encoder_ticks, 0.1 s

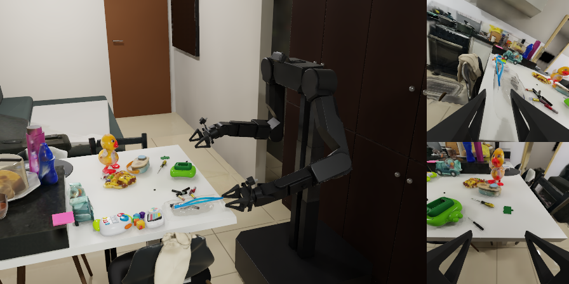R joints 5 6 -1 -104 -5 -1 31, 439 -238 82, 93 -1 -37, -1 -100 1, 99. L joints 5 -35 -15 74 58 -6 13, 503 376 65, 100 -6 -3, -4 -92 38, 44. Camera 1034 1684 820, -32 -88 -34, -94 34 0
2104,2115,2036,861,1987,2042,2401,99,2109,1653,1881,2890,2707,1982,2197,44

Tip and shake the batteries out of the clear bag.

2104,2115,2036,861,1987,2042,2401,99,2125,1656,1876,2873,2706,1972,2196,45
